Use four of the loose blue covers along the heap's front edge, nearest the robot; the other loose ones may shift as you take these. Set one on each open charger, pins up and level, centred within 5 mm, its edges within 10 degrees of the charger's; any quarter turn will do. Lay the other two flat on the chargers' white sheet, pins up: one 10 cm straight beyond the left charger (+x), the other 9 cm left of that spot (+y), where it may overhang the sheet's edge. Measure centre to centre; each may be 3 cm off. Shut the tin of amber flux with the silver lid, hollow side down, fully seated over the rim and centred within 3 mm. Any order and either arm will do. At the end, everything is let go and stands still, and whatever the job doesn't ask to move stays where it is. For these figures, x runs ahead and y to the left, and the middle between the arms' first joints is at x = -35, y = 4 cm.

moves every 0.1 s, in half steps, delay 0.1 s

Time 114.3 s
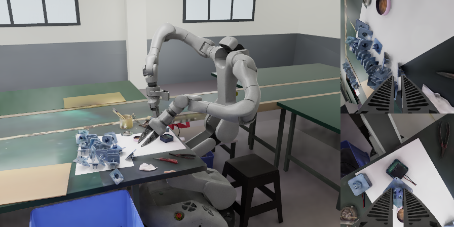C520 R478680695513599501481504402026e490552771 L462685640434575499572563470018e588615597

R552502487 L480522497
R542518489496500499500e497508497 L480516501
R545536488497502497500e493522495 L478518501
R534532493 L485514501
R520534497 L487512502
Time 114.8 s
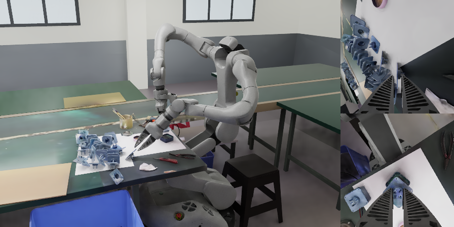C520 R489685693514599500481503402026e489552769 L458691639434575498572563470018e584617599

R513542494 L484514503
R510544497 L482514502
R504540501 L485512501
R498530499 L489510502
R498524499 L490508503
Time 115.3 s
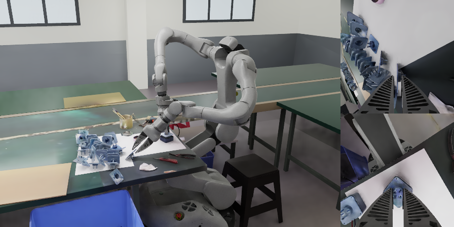C520 R492694693514599500481503402026e488557766 L454694639434575498572563470018e582619600

R498514499 L493504502
R498506499e498510506
R496502499500500500514 L499500502498502499495
R498500499500502500513 L499500502498502499495
R498500499498502499509 L499500502500500500492
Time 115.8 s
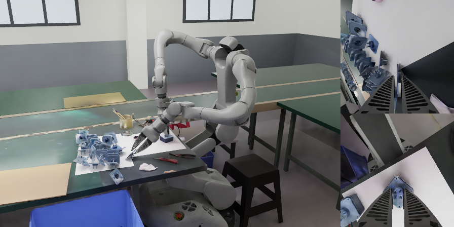C520 R492697693514599501481503402033e488560766 L453695639434575498571563469014e581619601

L500500500500500500494
L500500500500500500495
L500500500500500500495
hold
hold
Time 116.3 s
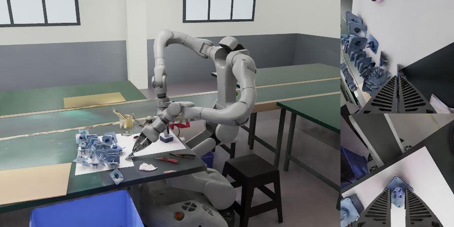C520 R491696693514599500480503402038e488560767 L453695639434575498571563469002e581619601

hold
L500500500500500500505
R500484500 L508480501
R499468502 L515460501
R494452500499502502500 L514450503511496498500
R489442496497504503500 L513452507525492496500
R479446494489512507500 L508462507531488496500
R470452494481520510500 L509478510534486495500
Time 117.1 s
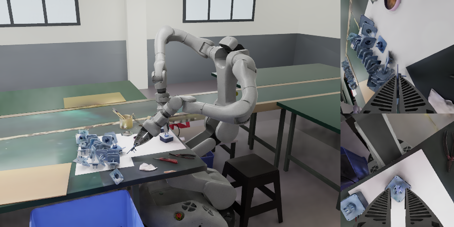C520 R491688693513599497478500402038e489555771 L455685640435576504573564479002e584616598

R466458494479522512500e514484573 L506484513537484492500
R465458492480522510500e515492571 L504484512537484492500
R462460488478524509500 L504486514537484492500
R462460488478524509500 L505490517537484492500
R464460489480524510500 L505490517536484489500
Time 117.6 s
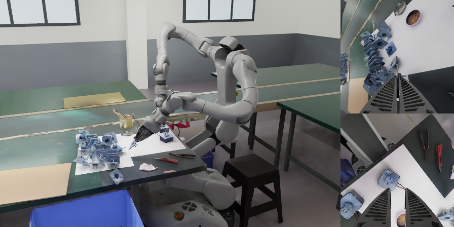C520 R483678691503597478462481410038e493551787 L456678644437576520578562509002e586617598

R462460488480524510500 L504490518536484489500
R461460490480522510500 L502488518536482489500
R459460490478522507500 L505490521536482489500e501506503
R460460488478522507500e520524552 L505490523536482489500e501506503
R459462490478524507500 L502486513536482489500
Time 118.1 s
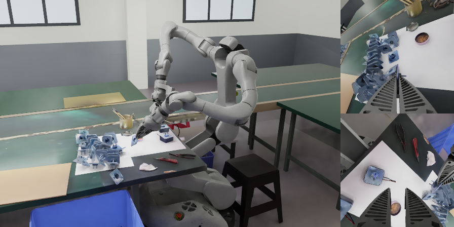C520 R474668688491591461448462423038e497552799 L456673649440572534579547539002e587620600

R460462488478522509500 L500486517536482487500
R462466488478522507500 L503490522536484487500
R461466490476522506500 L504488525536484487500
R459466490476520506500 L504490525536484487500
R462470493476520506500 L505488527536484487500
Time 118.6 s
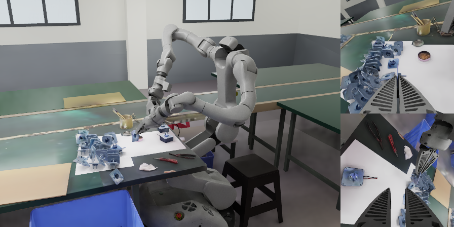C520 R464658684476580445440444444038e502559809 L455668652441565547575524562002e587624602

R464472494478520507500 L505488527536484487500e500516511
R468476495477520505500 L504488529537484486500e500516513
R466474494477518505500e517548525 L501488520535484485500
R479486499486512504500 L502486524536484487500
R494502504496506501500 L503486527536484487500
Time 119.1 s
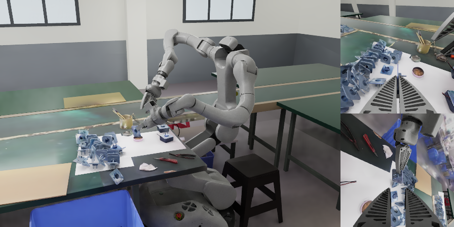C520 R456650682463566435436431466038e505567815 L455662657440556557566494575002e586629606

R499504504 L506488532539486486500
R497502503 L504486531539488486500
L504486529539490486500
L504484529539490486500
L503486527534490487500
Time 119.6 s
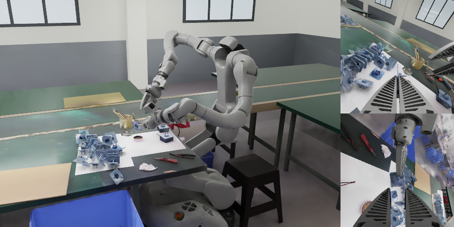C520 R456650683462566435436431468038e506569816 L455658661438542566555463575002e587636613

L504488525529492489500
L503488520524494492500
L502494511515498495500e504502501
L502494511512498496500e504498495
L501496504512498496500
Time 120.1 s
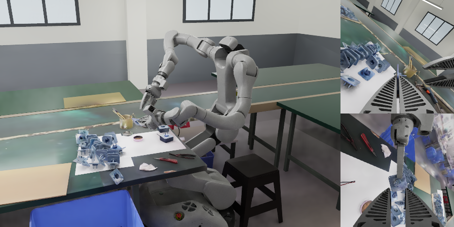C520 R456650683462566435436430468038e506569816 L455655665437532571548444568002e586640617

L502494505514498496500
L504492508515498495500
L504490512515498495500
L503492510512498496500
L502496507507500498500e506498496
